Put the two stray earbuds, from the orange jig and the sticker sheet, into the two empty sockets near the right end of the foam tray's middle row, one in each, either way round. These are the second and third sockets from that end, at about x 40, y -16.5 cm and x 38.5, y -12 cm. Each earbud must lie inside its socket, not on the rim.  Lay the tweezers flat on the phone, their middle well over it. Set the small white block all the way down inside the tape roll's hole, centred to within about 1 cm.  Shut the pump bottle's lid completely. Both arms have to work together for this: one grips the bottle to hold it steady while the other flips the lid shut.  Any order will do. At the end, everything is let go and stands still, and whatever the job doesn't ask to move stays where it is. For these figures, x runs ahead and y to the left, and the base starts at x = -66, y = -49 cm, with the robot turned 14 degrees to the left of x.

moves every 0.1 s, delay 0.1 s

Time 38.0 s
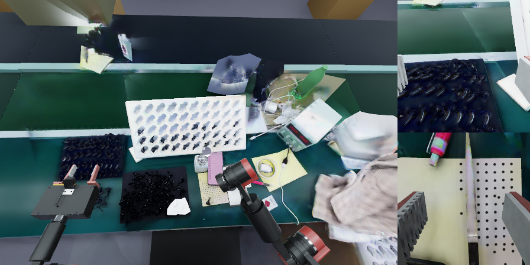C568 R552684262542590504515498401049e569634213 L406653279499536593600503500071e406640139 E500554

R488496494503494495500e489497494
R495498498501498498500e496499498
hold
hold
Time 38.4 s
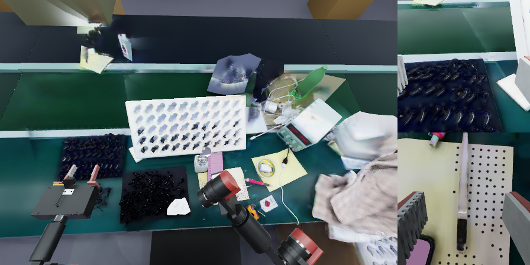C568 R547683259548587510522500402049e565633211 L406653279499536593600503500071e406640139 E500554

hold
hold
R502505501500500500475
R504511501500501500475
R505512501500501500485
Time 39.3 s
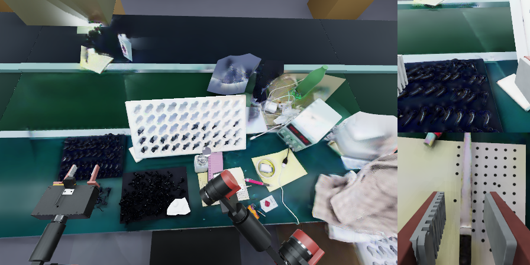C568 R550689260549587510520500402024e567635210 L406653279499536593600503500071e406640139 E500554

R502510500
R501507500
R501505500
R500503500500501500476
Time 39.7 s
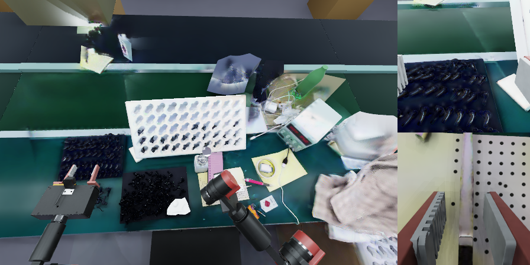C568 R551693260549587510520500402024e567635209 L406653279499536593600503500071e406640139 E500554

R500501500500501500476
R500500500500500500486
R500500500500500500494
R500500500500500500494
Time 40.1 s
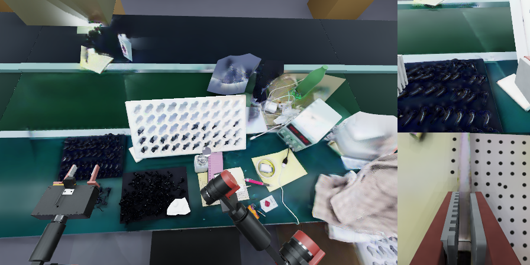C568 R551694260549587510519500402007e567635209 L406653279499536593600503500071e406640139 E500554

R500500500500500500494
R500494500
R500489500
R500487500
R500486500
R500487500
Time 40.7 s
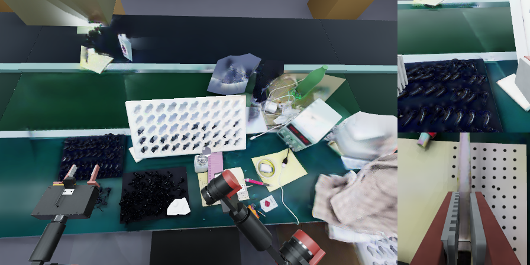C568 R551689260549587510519500402006e567635210 L406653279499536593600503500071e406640139 E500554

R500487501
R500486501
R500486500
R500490500
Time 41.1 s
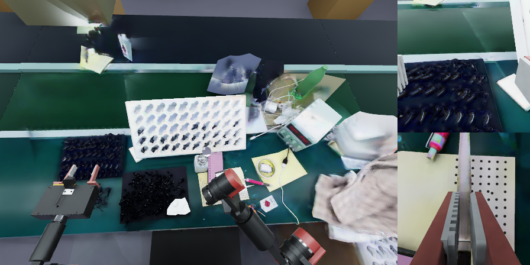C568 R551684260549587509519500402006e567634211 L406653279499536593600503500071e406640139 E500554

R500495500
hold
hold
hold
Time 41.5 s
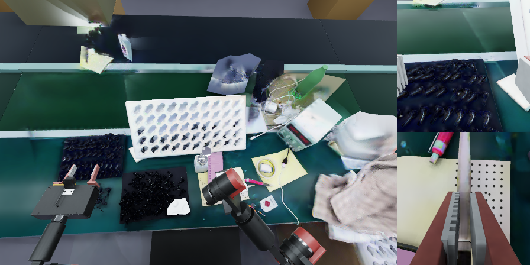C568 R551682260549587509519500402006e567634212 L406653279499536593600503500071e406640139 E500554

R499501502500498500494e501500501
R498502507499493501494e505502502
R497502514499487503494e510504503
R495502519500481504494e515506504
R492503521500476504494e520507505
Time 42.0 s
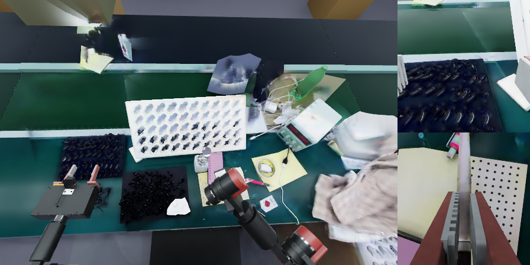C568 R549682264544588516534500406006e570635213 L406653279499536593600503500071e406640139 E500554

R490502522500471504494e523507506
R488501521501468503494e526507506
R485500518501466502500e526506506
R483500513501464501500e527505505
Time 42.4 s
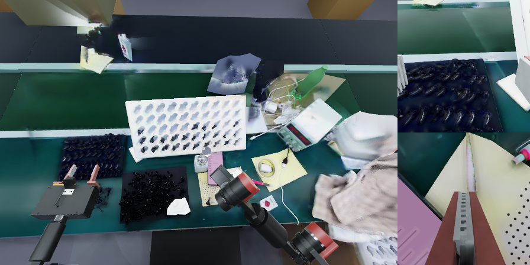C568 R544682274528590533573503432000e579637215 L406653279499536593600503500071e406640139 E500554

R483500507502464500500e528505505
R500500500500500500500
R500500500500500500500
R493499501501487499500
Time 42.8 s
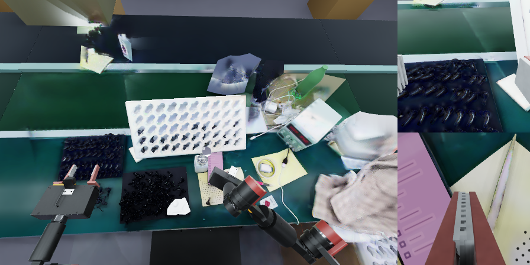C568 R540682277516590540590504456000e586639217 L406653279499536593600503500071e406640139 E500554

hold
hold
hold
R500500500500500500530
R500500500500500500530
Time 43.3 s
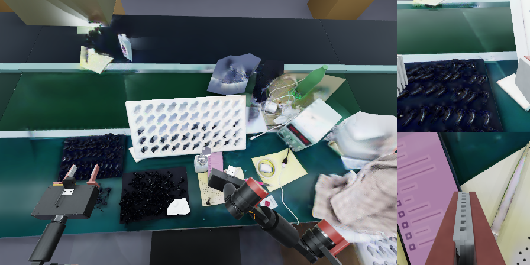C568 R539682277513590542593504463004e588639217 L406653279499536593600503500071e406640139 E500554

R500500500500500500522
R500500500500500500510
hold
hold
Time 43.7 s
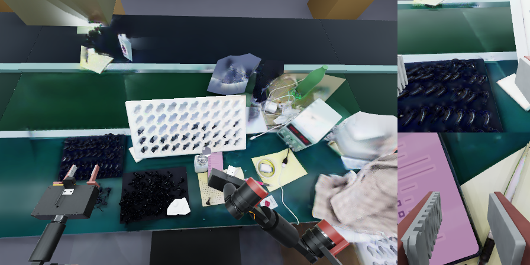C568 R539682277513590542593504463030e587639217 L406653279499536593600503500071e406640139 E500554

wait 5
R504502496500507499500e494500498
R512503485501521497500e482500493
R516502476502530495500e474499489
R511499480502524495500e478498491
R503499491501509498500e490499496
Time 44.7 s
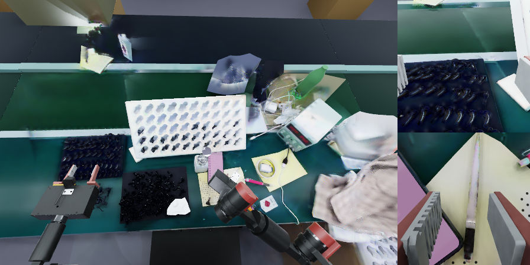C568 R544683270531588537576500435030e581639214 L406653279499536593600503500071e406640139 E500554

hold
hold
hold
hold
R501505501500500500488
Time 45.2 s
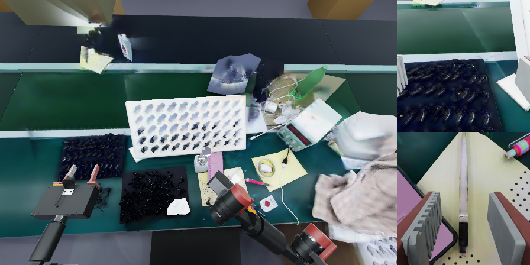C568 R544683269533587536573500431030e579639213 L406653279499536593600503500071e406640139 E500554

R502511502500500500488
R503513502500500500494
R503513502
R503513502
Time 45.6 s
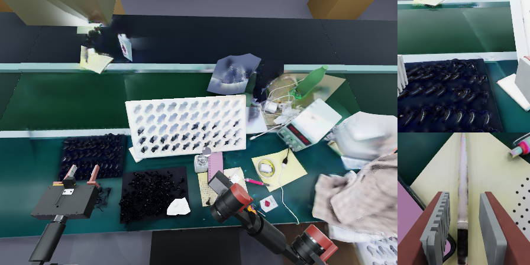C568 R545687270534587536573500431018e580639212 L406653279499536593600503500071e406640139 E500554

R503512502
R502511501
R501511501
R501508501
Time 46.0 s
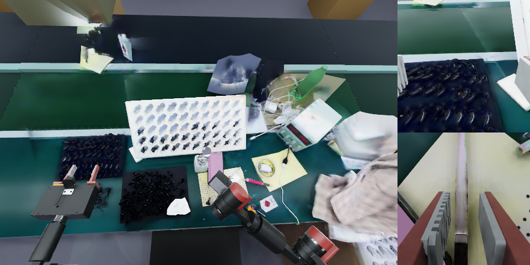C568 R546692271534587536573500431018e581640211 L406653279499536593600503500071e406640139 E500554

R501505500
R500502500500500500482
R500500500500500500482
R500500500500500500492
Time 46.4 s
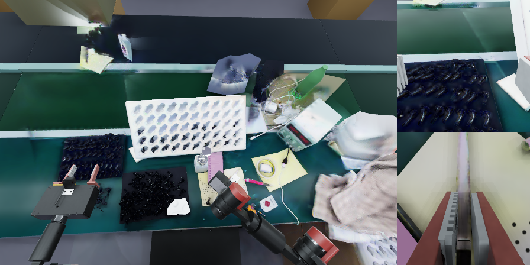C568 R547694271534587536573500431007e581641211 L406653279499536593600503500071e406640139 E500554

R500500500500500500494
R500500500500500500494
R500500500500500500494
R500495500
R500489500
R500487500
